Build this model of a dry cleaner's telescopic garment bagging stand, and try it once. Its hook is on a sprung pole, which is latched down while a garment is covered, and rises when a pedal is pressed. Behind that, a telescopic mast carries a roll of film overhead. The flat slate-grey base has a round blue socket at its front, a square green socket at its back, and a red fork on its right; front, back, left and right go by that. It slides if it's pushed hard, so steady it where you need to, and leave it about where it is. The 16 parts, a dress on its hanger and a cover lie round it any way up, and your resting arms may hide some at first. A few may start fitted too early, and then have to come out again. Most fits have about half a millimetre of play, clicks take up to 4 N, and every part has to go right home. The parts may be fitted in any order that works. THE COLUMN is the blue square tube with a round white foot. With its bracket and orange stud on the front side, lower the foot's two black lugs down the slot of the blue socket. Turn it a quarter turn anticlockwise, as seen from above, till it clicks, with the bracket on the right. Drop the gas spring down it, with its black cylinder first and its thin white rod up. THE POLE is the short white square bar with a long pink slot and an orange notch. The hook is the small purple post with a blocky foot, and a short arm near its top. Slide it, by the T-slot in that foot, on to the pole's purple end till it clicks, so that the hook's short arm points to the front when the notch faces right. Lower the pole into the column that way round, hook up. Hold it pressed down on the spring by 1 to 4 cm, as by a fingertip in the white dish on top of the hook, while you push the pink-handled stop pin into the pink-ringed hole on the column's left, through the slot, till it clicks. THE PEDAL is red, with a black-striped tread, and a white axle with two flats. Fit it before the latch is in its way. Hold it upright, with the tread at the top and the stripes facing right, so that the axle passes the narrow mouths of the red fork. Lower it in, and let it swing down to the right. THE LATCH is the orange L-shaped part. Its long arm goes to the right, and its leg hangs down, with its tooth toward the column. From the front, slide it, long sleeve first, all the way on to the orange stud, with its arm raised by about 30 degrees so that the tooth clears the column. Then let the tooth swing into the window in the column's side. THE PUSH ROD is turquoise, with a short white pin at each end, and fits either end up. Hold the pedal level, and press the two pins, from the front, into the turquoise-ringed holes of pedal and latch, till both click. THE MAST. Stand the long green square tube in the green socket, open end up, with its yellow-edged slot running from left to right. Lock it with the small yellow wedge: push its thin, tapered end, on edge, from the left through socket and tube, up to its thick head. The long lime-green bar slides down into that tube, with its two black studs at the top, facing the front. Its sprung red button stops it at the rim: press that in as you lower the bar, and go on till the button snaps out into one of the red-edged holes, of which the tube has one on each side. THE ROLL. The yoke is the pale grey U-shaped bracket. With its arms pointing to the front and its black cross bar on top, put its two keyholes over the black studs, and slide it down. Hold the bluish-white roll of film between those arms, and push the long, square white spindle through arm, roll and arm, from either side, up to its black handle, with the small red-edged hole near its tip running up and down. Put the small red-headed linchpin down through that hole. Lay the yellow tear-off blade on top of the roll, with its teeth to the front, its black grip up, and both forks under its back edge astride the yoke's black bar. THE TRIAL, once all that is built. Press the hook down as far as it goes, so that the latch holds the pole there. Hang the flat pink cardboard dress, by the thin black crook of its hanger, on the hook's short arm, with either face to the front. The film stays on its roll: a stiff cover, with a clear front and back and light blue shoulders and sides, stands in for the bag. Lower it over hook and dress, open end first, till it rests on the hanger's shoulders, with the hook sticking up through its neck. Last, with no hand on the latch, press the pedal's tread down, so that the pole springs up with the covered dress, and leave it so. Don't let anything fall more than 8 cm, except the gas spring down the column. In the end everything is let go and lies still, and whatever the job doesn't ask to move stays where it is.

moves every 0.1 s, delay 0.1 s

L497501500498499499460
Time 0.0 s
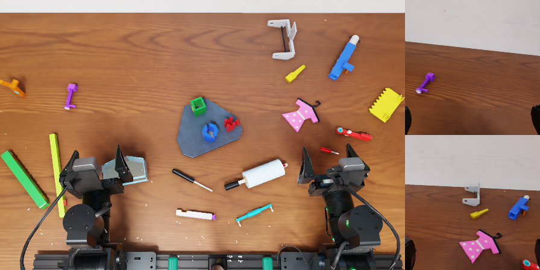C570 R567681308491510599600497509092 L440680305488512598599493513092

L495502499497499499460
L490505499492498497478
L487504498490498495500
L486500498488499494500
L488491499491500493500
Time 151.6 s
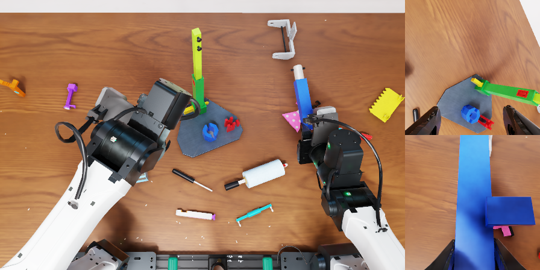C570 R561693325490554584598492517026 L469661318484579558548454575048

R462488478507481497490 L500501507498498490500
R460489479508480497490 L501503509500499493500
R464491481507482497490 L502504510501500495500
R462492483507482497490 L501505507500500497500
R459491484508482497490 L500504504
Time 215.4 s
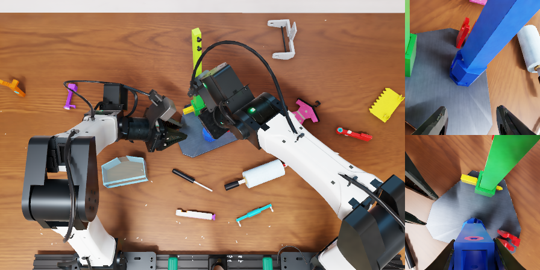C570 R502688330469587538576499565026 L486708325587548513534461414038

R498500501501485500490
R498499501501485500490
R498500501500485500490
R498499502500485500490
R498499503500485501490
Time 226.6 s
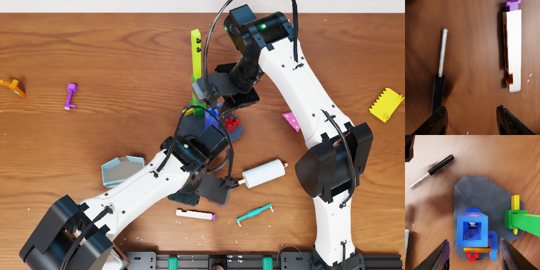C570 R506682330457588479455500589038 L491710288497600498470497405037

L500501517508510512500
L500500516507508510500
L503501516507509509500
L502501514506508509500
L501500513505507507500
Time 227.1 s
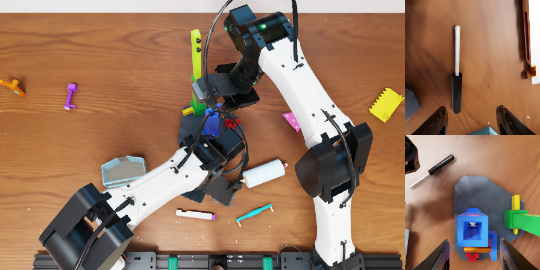C570 R506682330457588478455500589038 L492711291488599504461499408037

L502500513505506507500
L503500513505506507500
L503501512504506506500
L500500509503504505500
L499499507503503504500
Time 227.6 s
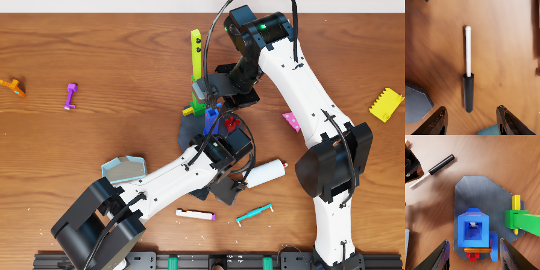C570 R506682330458588478455500589038 L494712294483598508455500411037

L500498506503502503500
L500499506502502503500
L500499506502502503500
L499499504502501503500
L499499502
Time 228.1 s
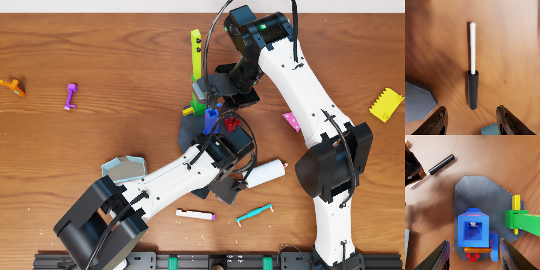C570 R506682330458588478455500589038 L493711295481598511454500411037

hold
hold
hold
hold
hold
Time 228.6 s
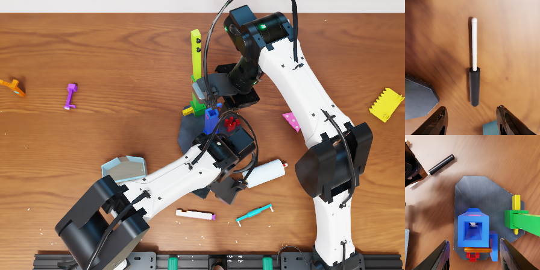C570 R506682330458588478455500589038 L493711296479597512453501412037

L499504501
L498507502
L496514503
L494520503499498501500
L490524500
L485526497498499503500
L486519497498499502500
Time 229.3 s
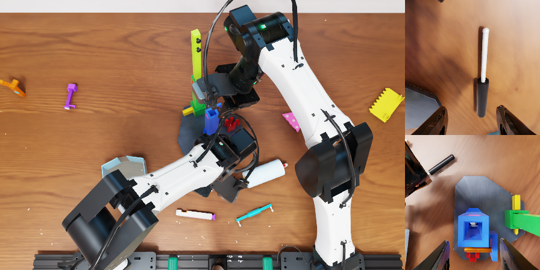C570 R506682330458588478455500589038 L495716297480597512453502412037

L487516497
L488516498
L487517497498499502500
L486517496498499502500
L487516497498499502500
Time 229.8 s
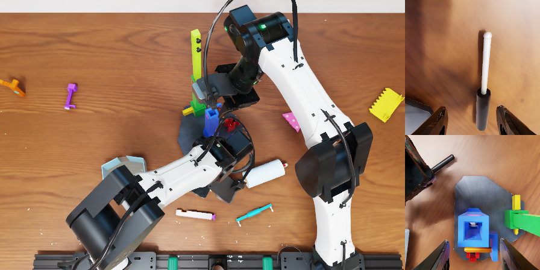C570 R506682330458588478455500589038 L493720298480597512453502412037

L487514497498499502500
L488513497498499502500
L488512496
L489510496
L488509496
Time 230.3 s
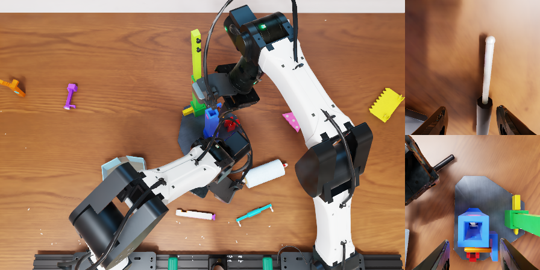C570 R506682330458588478455500589038 L493723298480597512453501412037

L489508496
L489507496
L489507496
L490507496
L492505497
L496503499
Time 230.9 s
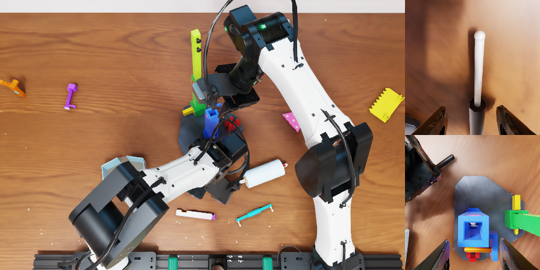C570 R506682330458588478455500589038 L491724297479597511454500411037

L498502500
hold
L499500499500500500463
L500500499500500500463
L500500500500500500487
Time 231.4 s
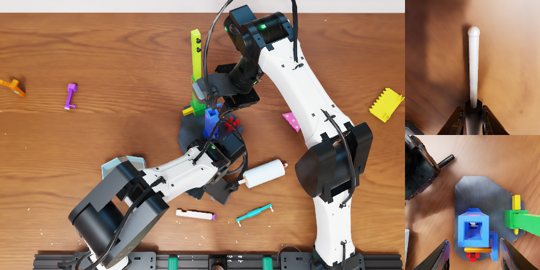C570 R506682330458588478455500589038 L490725297478597511454500411012

L500500500500500500490
L500500500500500500490
L500500500500500500490
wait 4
R502499502501501501500 L500497500
R504497504502501503500 L501494500
R509493509505503506500 L501486500
R512486514508504510500 L502477501
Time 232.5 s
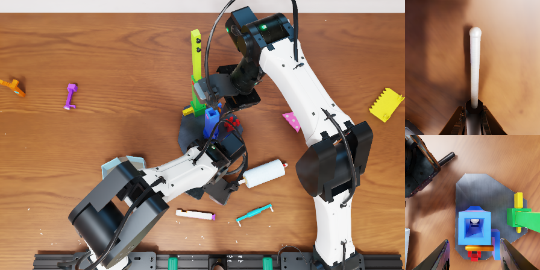C570 R507684331457588478456501590038 L490725297478597510454499411012

R515476515511505513500 L504474503
R514467515513506515500 L511471509504500495490
R514464515514505517500 L513472511505500493490
R513465514513505517500 L512475511504500493490
R514468515513505517500 L511465512504498490490
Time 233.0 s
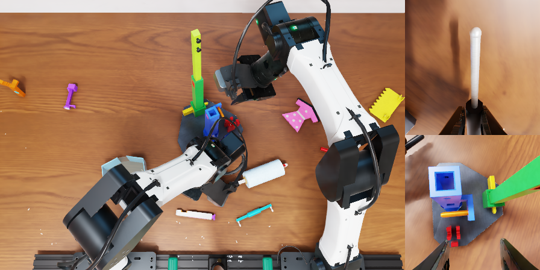C570 R515682340444583494466484593038 L488720295476597508454496411012

R514468515513505517500 L513454515504495486490
R509470509510504515500 L516445518504494481490
R504472504508502512500 L519442518503493478490
R500474500507500509500 L517447514502494479490
R497477498505500507500 L517448513502494478490
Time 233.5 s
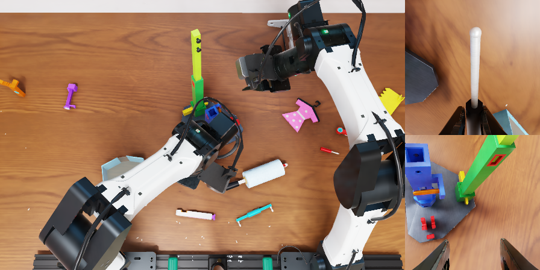C570 R521679347432573507477470593038 L489707300488599509462503408012

R497478497505500505500 L517446512502494477490
R497479497505499504500 L517451511502495479490
R497479497504500503500 L518449511502495478490
R498480497504500503500 L517447512501494476490
R498480497504500503500 L515454510502495480490
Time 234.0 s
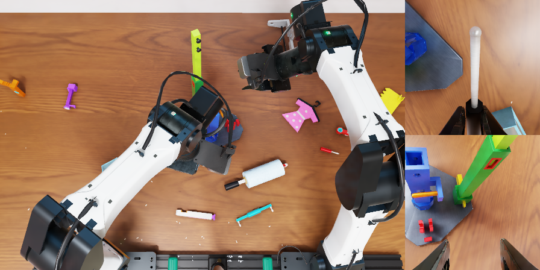C570 R521678347430571508478468592038 L491693305508599508473510404012

R498482498504500503500 L516451510502494478490
R498489499 L516449509501493476490
R499497500 L516445513502491472490
L517443512502490470490
R500502500 L518446510501490470490
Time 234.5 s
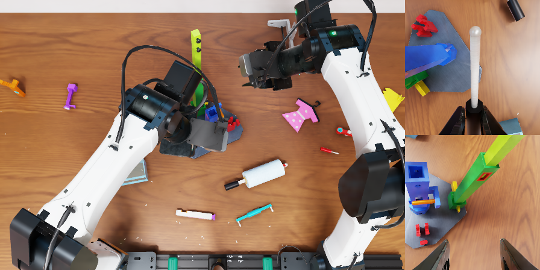C570 R520672346428569511478464591038 L493680311530595511486515402012

R500502500 L519448512502490469490
L519451512502490469490
L518452511502490469490
L516458508500491470490
L514465505498491471490
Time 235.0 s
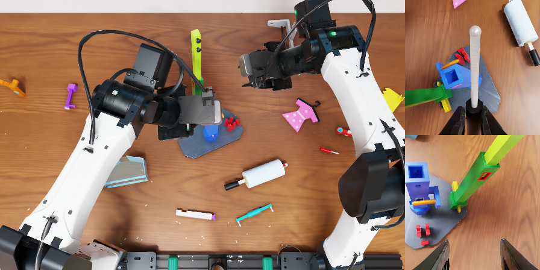C570 R520673346428569510479464591038 L497666320559577523509522403012

L513474502496491471490
L513477501495491471490
L512480500494492471490
L511482500493492472490
L509488500492492472490
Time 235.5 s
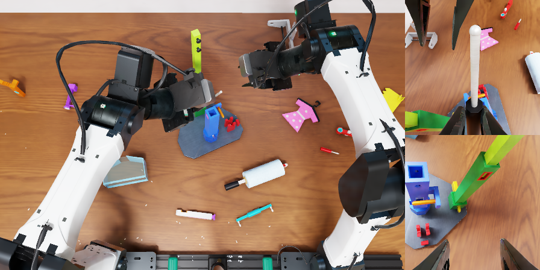C570 R520673346428569510479464591038 L501662327576556534527520406012

L508491500492492473490
L507497497491493476490
L506500496490495480490
L504500495491497485490
L503499494493499489490
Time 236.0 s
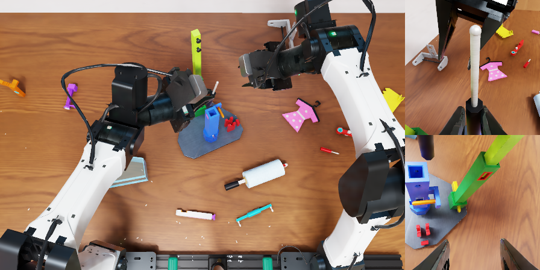C570 R520673346428569510479464591038 L503664330584533542542509410012

L502501494494500493490
L502502495496500495490
L502502497497500495490
L502503497498501496490
L502505497497501497490
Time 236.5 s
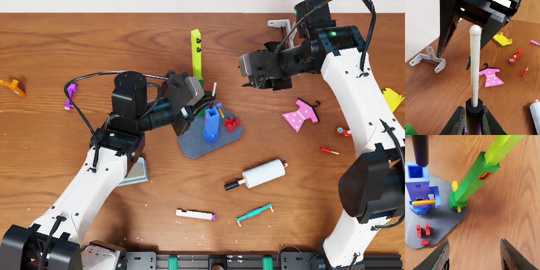C570 R520673346428569510479464591038 L503666330586528544544503410012

L502503497498502498490
L502499497498502498490
L502497497
L502496497
L502496497
L502496497
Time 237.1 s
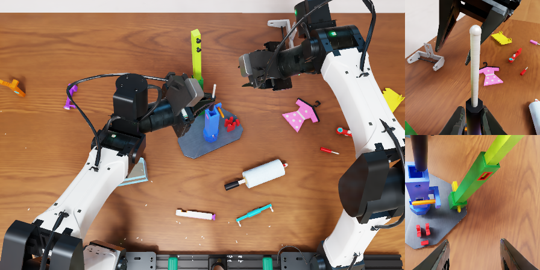C570 R520673346428569510479464591038 L503668330586528543545501410012

L501496497
L501496498
L500497499
L500497500
L500497500
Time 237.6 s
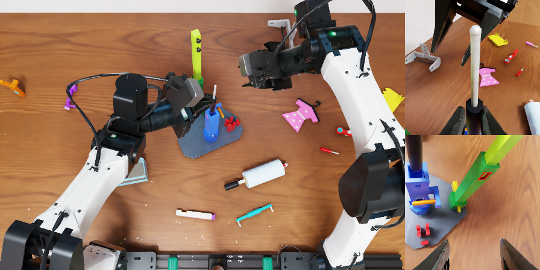C570 R520673346428569510479464591038 L504667329587528541543499410012

L500497500
L500498500
L500498501
L500498501
L500498500
L500498500
L500498500
L500498500
L500498500
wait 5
L501500499
L502502499
L502504498501499499490
L501507498
L500511497498497500490
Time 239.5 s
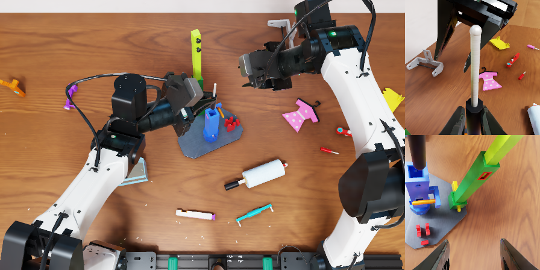C570 R520673346428569510479464591037 L504666330587524543544503410012

L500513497497497500490
L500511497497498500490
L501510496497499500490
L502509496
L502509496
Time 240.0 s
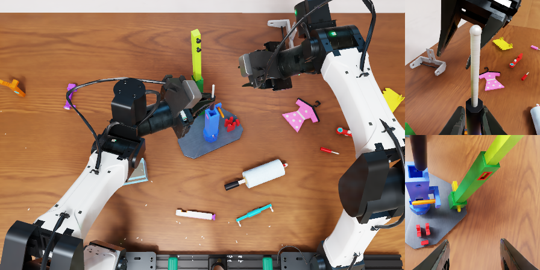C570 R520673346428569510479464591037 L503667330586524545546502411012

L502508497
L502507497
L502506497
L501505498
L501503499
